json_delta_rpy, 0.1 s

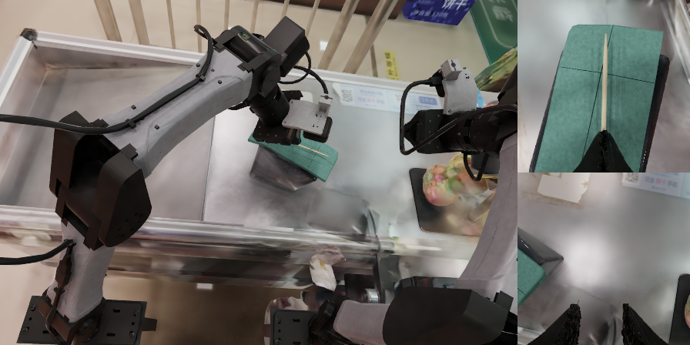R 327 -327 270, 53 12 -84, 20 -98 -1, 29. L 338 -131 179, -4 -57 -82, -95 28 -15, 1. Camera -3 1 708, 44 -11 -89, 4 -99 14

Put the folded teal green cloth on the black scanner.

{"right": {"grip": 0.32}, "left": {"position": {"x": -0.8, "y": 0.3, "z": -2.3}, "grip": 0.00}}
